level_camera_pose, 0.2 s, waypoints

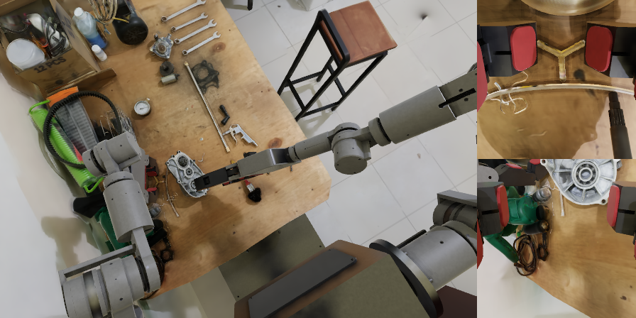R -78 895 86, -76 62 -19, 60 78 18, 106. L -321 1047 98, 0 100 0, 0 0 100, 28. Camera 1056, 1 98 18, 100 -1 0
R480724272424562481560578518106 L420762275500600500500500600028

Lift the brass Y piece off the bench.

R470725264418553478551585515106 L420762275499600500500500600019
